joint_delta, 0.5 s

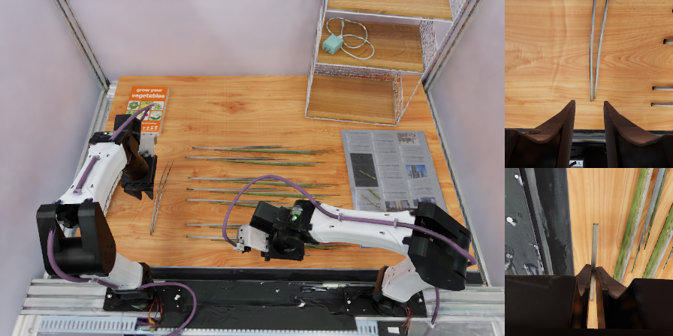R joints 68 88 56 -49 -4 -21, 106 -67 50, 1 18 -98, 100 -2 1, 3. L joints 3 85 63 -59 0 3, 253 321 94, 16 1 -99, 0 -100 -1, 23. Camera -168 8 960, 50 2 -86, 2 -100 -2

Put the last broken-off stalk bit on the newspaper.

R485483517454496478498 L500500500500500500501
